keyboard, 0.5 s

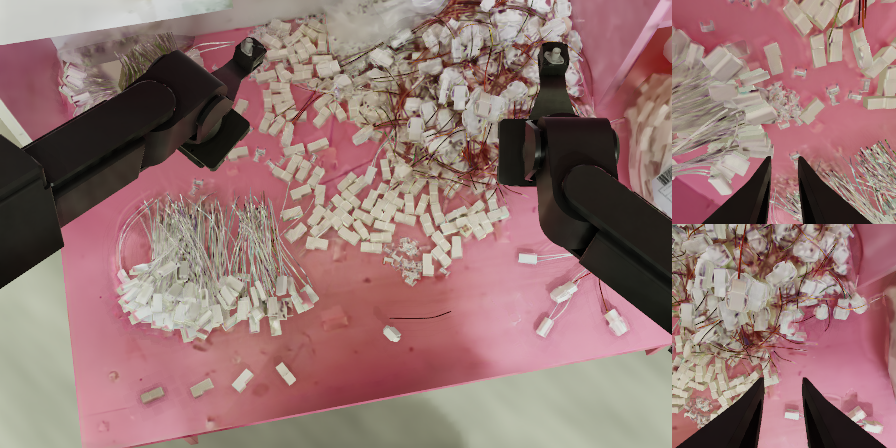R 211 940 402, 0 93 37, 100 1 -1, 29. L -151 992 440, -4 99 13, 79 11 -61, 20. Camera 1053, 0 95 33, 100 0 0

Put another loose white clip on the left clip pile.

L> a19 f8 s19 k6 q16 l2 x1
